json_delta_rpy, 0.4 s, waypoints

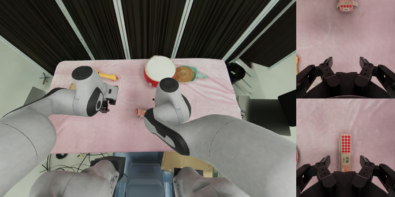R 373 -57 127, 0 0 -100, -100 2 0, 72. L 379 247 157, 0 0 -100, -100 2 0, 68. Camera 154 6 857, 37 2 -93, 8 -100 1

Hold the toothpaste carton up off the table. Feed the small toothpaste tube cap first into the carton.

{"done": true}
